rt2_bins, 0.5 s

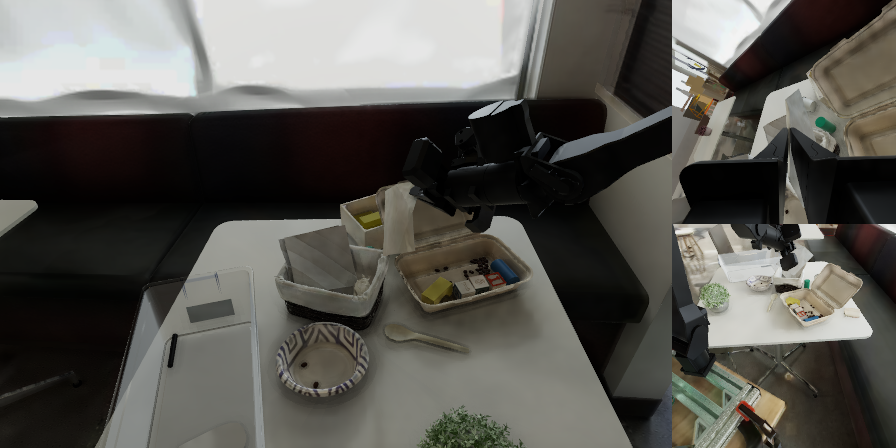R 480 -181 241, 80 -43 -42, -58 -38 -72, 1. Camera 391 423 596, 30 -77 -56, -95 -31 -7

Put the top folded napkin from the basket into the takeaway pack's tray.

0 80 96 109 183 117 51 255
